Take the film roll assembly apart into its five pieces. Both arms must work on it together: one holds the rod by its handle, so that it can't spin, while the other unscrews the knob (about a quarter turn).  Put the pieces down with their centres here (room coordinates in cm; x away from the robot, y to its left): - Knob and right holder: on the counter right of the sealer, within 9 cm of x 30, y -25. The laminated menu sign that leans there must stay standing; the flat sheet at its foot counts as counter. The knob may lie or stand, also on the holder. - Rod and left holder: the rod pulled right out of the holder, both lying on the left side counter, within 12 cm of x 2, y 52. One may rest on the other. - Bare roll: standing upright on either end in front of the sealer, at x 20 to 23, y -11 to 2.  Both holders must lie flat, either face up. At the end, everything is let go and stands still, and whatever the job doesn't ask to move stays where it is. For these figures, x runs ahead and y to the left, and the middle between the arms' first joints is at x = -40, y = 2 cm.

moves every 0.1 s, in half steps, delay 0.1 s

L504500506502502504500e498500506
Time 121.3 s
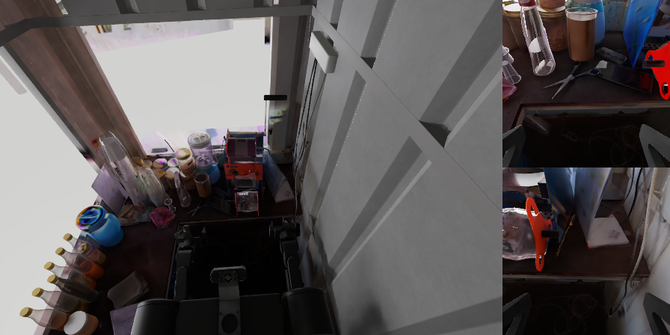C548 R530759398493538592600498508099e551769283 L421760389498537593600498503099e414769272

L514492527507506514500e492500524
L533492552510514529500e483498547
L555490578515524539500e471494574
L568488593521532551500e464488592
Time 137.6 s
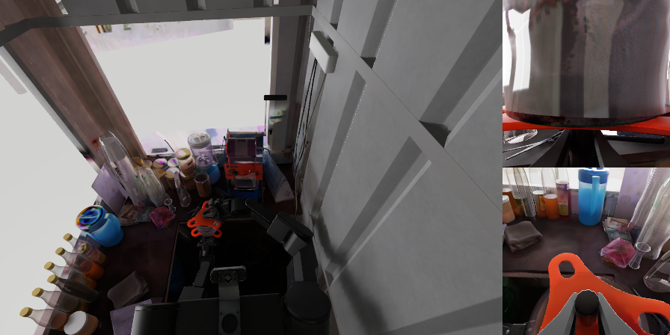C548 R434739395406533490487493599017e544719364 L432780403500449586599509506018e418768293

R499470510504466496490 L494502498
R499462510504468498490 L494502500
R497444510502480500490 L492506499
R497428510502490502490 L492512497
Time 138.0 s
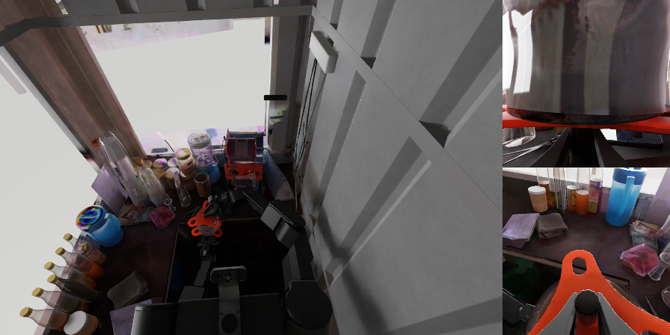C548 R434734395412536470465493594017e537708369 L433779403499449586600508506018e419769294

R496446504504496502490 L494514496
R496480500 L498504496
R496496496 L500502496
R496498494
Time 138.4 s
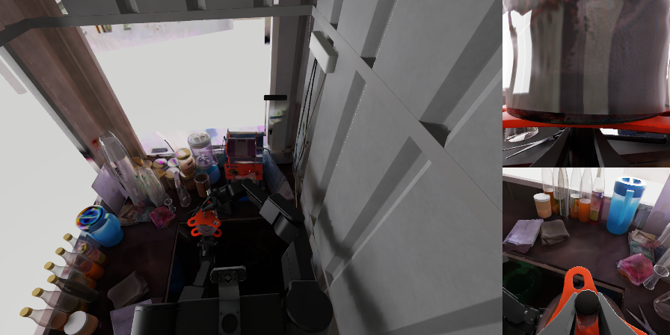C548 R434727396412536470464490593017e536703371 L432781403499450587599508506018e418768294

R496498494
R496498494
R496498494
R498500496
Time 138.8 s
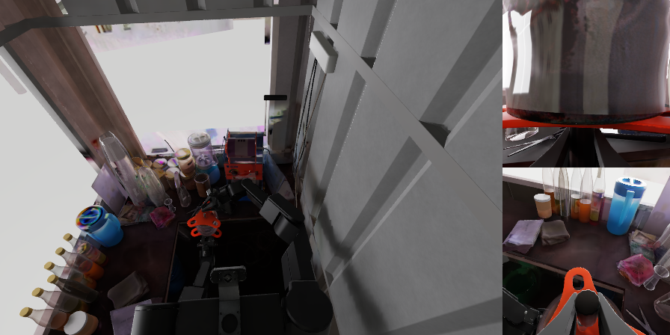C548 R434727396412536469464490593017e536703371 L432781403499450587599508506018e418769293

hold
hold
R496502500e498506498
R492502503502506504490e500520494
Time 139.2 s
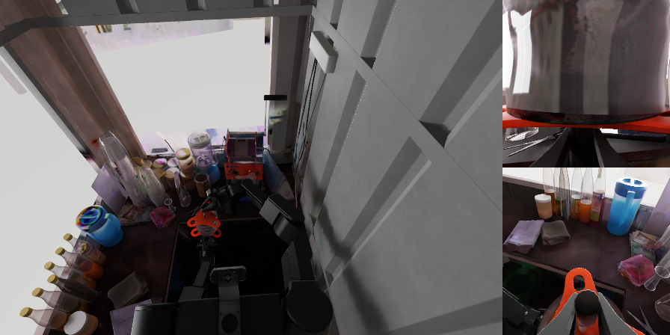C548 R434727396412536469464491593017e536704371 L432781403499450587599508506018e418769293

R485504515501516508490e505542486
R483506517503522510490e505564478
R486502529505530514490e508580468
R493494540505538518490e507594458
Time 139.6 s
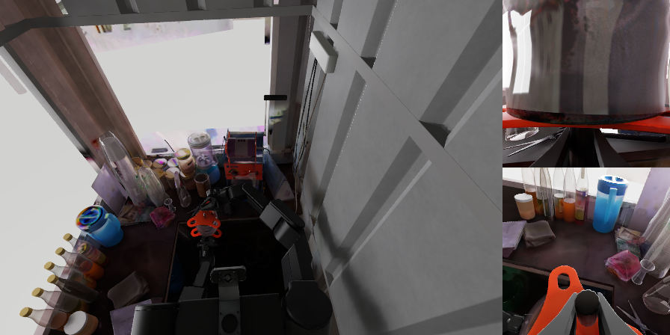C548 R432730401407533483478488597017e537713367 L432781403499450587599508506018e418769293

R510490557505550518490e508602446
R537490575503560518490e508608434
R575496585499568518490e507610422
R616506596495576518490e506608410
